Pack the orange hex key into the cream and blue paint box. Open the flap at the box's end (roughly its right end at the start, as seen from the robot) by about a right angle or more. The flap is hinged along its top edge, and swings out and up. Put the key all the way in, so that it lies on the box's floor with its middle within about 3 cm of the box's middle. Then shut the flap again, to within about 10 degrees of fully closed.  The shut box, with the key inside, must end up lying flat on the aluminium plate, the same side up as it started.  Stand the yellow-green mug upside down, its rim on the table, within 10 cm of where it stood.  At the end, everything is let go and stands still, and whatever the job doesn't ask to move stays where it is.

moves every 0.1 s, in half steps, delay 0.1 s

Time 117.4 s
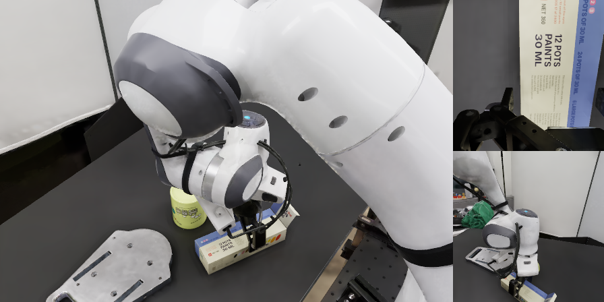C542 R509707402500600500453500588088e497547342

R502504504
R502502504
hold
hold
hold
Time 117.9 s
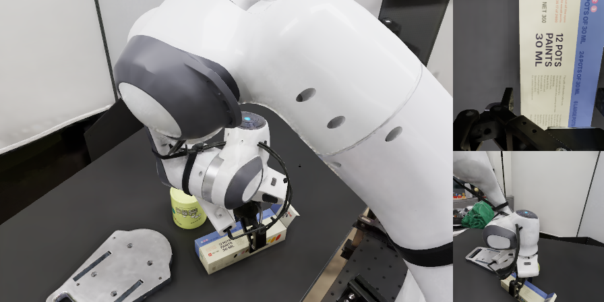C542 R509708402500600500453500588088e497548342

hold
hold
R500502500502500499465
R500500500502500499465
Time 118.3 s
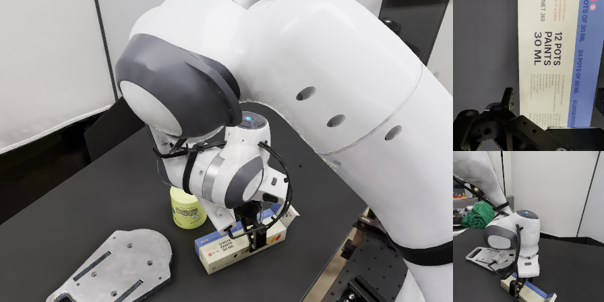C542 R509708402500600500453500588086e497548343

R499500498500500500468
R499500498500500500477
R499500498500500500480
R499500498500500500480
